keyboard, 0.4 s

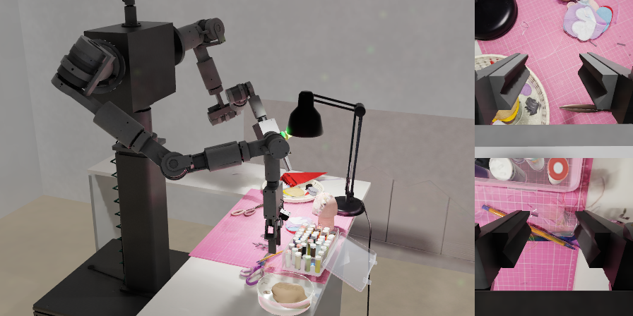R 118 853 1528, 5 100 -4, -31 -2 -95, 42. L 176 769 1966, 37 84 -39, -72 0 -69, 49. Camera 922, 0 34 94, 100 0 0

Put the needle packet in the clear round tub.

R> a11 r15 s94 i1 q18 j1 x4
